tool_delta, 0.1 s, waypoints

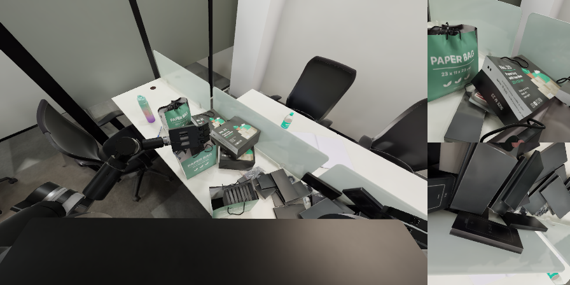R 662 597 -7, -65 76 -7, -10 1 100, 102, tips -35 87 165, 25 196 216, 23 222 191, 23 241 161. L -127 664 514, 43 90 0, -50 24 -83, 92, tips -29 -95 161, 6 -193 197, 1 -217 171, 1 -234 140. Base. Camera 947, 0 81 59, 100 0 0

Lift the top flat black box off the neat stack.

R500499500500500500500t500500499i500500500m500500500r500500500 L502497492501499501499t500500500i499501500m500500500r500500500 B500500499
